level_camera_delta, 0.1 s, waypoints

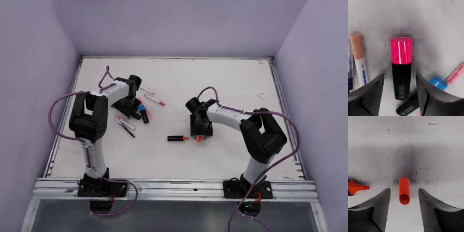R 121 927 392, 1 99 15, 100 -1 -1, 45. L -216 933 524, -29 94 16, 51 1 86, 48. Camera 954, 0 88 48, 100 0 0

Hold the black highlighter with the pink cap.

R500500500500500500501 L500500500500501500499
